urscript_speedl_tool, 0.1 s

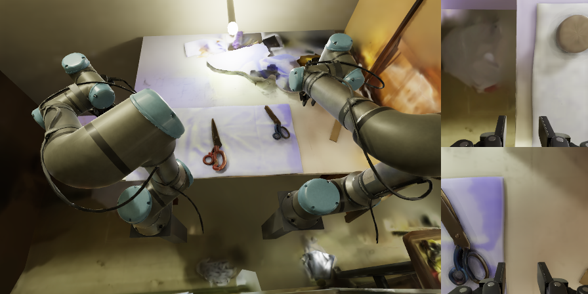R 385 824 646, 0 100 0, 100 0 3, 36. L -468 825 562, -1 100 0, 100 1 4, 36. Camera 980, -1 89 46, 100 1 0

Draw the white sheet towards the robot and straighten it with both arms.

halt
